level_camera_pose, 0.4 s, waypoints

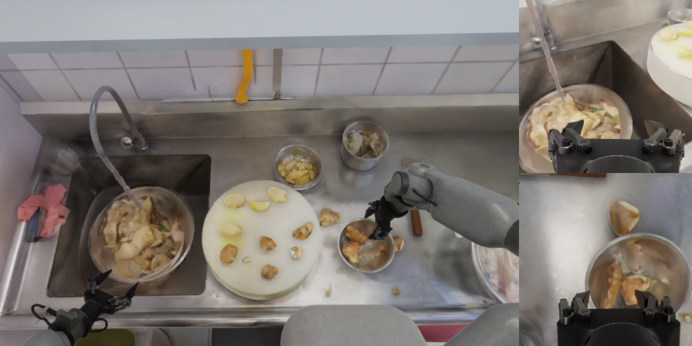R 317 1143 390, -17 99 0, 1 0 -100, 69. L -403 1120 235, 30 60 74, 92 2 -39, 89. Camera 1255, -1 89 45, 100 1 0
R579786348483599500501500400069 L399780309530560574592502461089

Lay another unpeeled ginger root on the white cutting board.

R579787347483599499499499400040
